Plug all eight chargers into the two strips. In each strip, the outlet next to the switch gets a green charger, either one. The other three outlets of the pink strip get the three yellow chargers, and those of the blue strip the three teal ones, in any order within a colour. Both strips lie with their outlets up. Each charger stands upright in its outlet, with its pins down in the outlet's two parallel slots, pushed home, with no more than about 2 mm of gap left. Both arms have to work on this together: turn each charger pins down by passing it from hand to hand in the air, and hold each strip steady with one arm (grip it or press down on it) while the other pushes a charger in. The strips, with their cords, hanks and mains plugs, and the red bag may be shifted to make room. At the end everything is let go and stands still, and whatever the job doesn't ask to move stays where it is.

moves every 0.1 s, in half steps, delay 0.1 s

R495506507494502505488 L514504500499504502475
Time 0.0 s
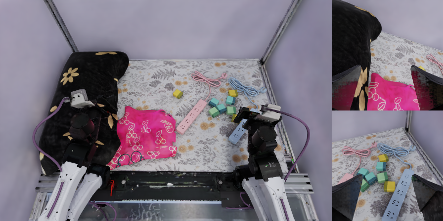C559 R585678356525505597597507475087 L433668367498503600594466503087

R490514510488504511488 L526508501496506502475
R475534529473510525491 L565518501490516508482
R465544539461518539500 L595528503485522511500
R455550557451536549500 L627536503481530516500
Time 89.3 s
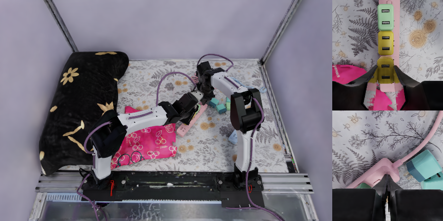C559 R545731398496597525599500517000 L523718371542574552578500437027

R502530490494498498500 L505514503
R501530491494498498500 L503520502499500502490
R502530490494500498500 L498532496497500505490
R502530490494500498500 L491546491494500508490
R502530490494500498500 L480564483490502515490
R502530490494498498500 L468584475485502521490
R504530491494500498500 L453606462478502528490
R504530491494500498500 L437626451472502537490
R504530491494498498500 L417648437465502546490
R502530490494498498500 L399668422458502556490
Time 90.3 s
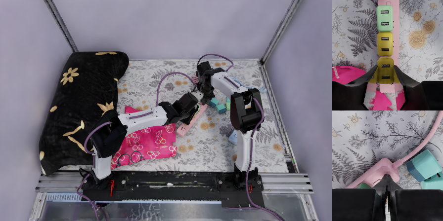C559 R545731398496597525599500517000 L524718371543574552578500437027

R502530490494498498500 L381686409450502565490
R502530490494498498500 L364702395444504573490
R502530490494500498500 L359706391443504575490
R502530490494500498500 L354704388442504576490
R502530490494500498500 L376672406451502563490
R504530491494498498500 L397650421459502555490
R502530490494498498500 L430612446472502537490
R502530490494498498500 L462582471484500523490
R502530490494498498500 L475568480489500516490
R504530491494500498500 L487550491494500508490
R502530490494500498500 L489550492494500508490
R502530490494500498500 L489548492494500508490
R502530490494498498500 L489548492494500508490
R504530491494500498500 L489550492494500508490
R504530491494500498500 L489550492494500508490
R502530490494498498500 L489550492494500508490
R502530490494498498500 L489550492494500508490
R502530490494498498500 L489550492494500508490
R502530490494500498500 L489550492494500508490
R502530490494498498500 L489550492494500508490
R502530490494498498500 L489546492494500508490
R504530491494500498500 L489542492494500508490
R502530490494500498500 L490532493495500507490
R502530490494498498500 L492522494497500505490
R502530490494498498500 L493508495
R504530491494500498500 L495494497499500502490
R504530491494500498500 L497486498
R502530490494498498500 L498476499
R502530490494498498500 L498474499500500500490
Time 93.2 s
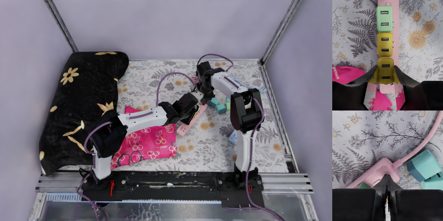C559 R545731398496597525599500517000 L524717371543574552577500437027

R502530490494498498500 L498474499
R504530491494500498500 L493484495
R502530490494500498500 L493484495
R502530490494498498500 L493484495502500501490
R502530490494498498500 L492484494
R504530491494498498500 L490482490509500494490
R502530490494500498500 L486480485514500490490
R502530490494500498500 L485480482519502487490
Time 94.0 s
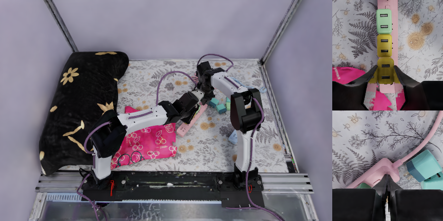C559 R545731398496597525599500517000 L523717371543573553577500437027

R502530490494498498500 L488472489523500482490
R504530491494498498500 L501474496520500485490
R502530490494498498500 L512478501516500487490
R502530490494500498500 L515482503512500489490
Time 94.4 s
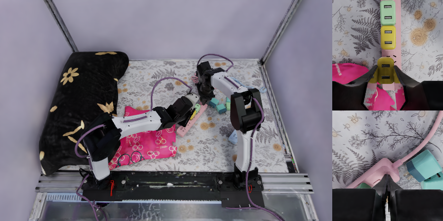C559 R545731398496597525599500517000 L521717370547568557577500436027

R502530490494500498500 L512488504510500492490
R502530490494500498500 L506494499508500496490
R502530490494498498500 L502498497
R502530490494498498500 L499500494
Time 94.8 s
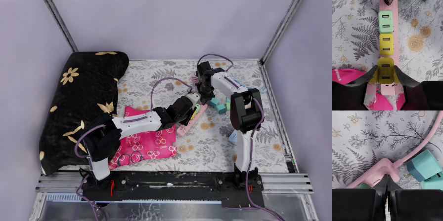C559 R545731398496597525599500517000 L523715371549564559577499436027

R504530491494500498500 L497502493
R504530491494500498500 L497502493
R502530490494498498500 L497502493
R502530490494498498500 L499500494
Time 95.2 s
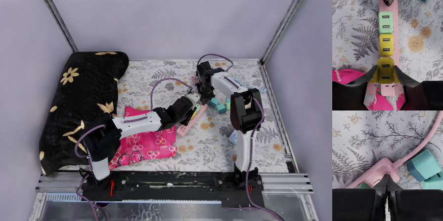C559 R545731398496597525599500517000 L523716371549564559577500436027

R502530490494498498500 L501494496
R504530491494500498500 L501490498
R502530490494500498500 L500490500
R502530490494498498500 L500490500
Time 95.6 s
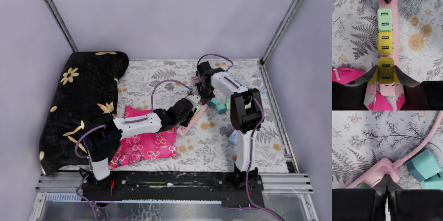C559 R545731398496597525599500517000 L523717370549564560577501436027

R502530490494498498500 L500492500
R502530490494498498500 L500492500
R504530491494500498500 L500496500
R502530490494500498500
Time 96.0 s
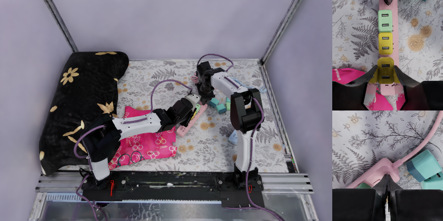C559 R545731398496597525599500517000 L523715370549563560577501436027

R502530490494500498500
R502530490494498498500
R504530491494498498500
R504530491494500498500
R502530490494500498500 L502502501
R501530491494498498500 L505504503
R502530490494498498500 L507506505
R502530490494498498500 L509508509
R502530490494500498500 L510510510
R502530490494500498500 L510514510
R504530491494500498500 L510518510
R504530491494498498500 L507526507
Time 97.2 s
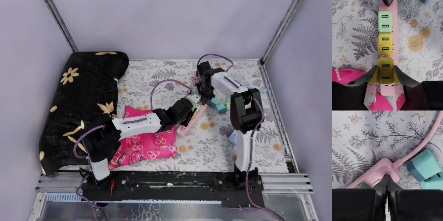C559 R545731398496597525599500517000 L523715371550562560577500436027

R502530490494498498500 L504534505498500503490
R502530490494498498500 L496552499494500508490
R501530491494498498500 L486568492490500515490
R502530490494500498500 L475588483485500521490
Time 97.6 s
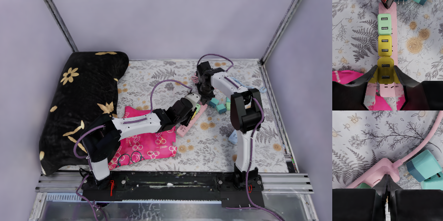C559 R545731398496597525599500517000 L523716371550562560577500436027

R502530490494500498500 L464604475481502528490
R504530491494500498500 L450616463475502536490
R504530491494500498500 L431638449468502546490
R504530491494498498500 L409658434459504555490
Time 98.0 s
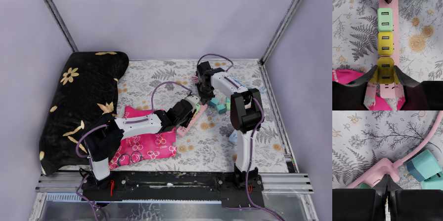C559 R545731398496597525599500517000 L523719371549563560577501436027

R502530490494498498500 L389676418453504564490
R502530490494498498500 L370692404446504574490
R502530490494498498500 L350710390439504584490
R502530490494500498500 L345712387438504586490
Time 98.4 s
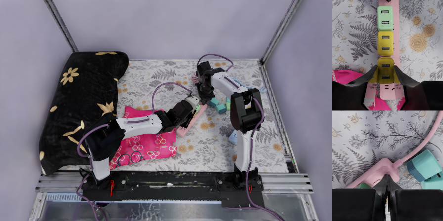C559 R545731398496597525599500517000 L523720371549563560577501436027

R502530490494500498500 L340714383436504587490
R502530490494500498500 L365684403446504574490
R504530491494498498500 L393654423455504561490
R504530491494498498500 L428610450470502543490
R504530491494498498500 L464566475484500523490
R502530490494498498500 L479544485490500515490
R502530490494500498500 L492526497495500507490
R502530490494500498500 L493526495494500508490
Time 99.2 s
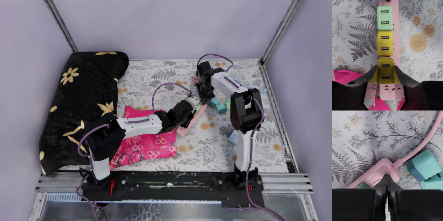C559 R545731398496597525599500517000 L523720371549563560577501436027

R502530490494498498500 L493528495494500508490
R502530490494498498500 L493528495494500508490
R502530490494498498500 L493528495494500508490
R502530490494498498500 L493528495494500508490
R502530490494500498500 L493528495494500508490
R502530490494500498500 L493528495494500508490
R504530491494500498500 L493528495494500508490
R504530491494498498500 L493528495494500508490
R502530490494498498500 L493526495494500508490
R502530490494498498500 L492528494494500508490
R502530490494498498500 L492528494494500508490
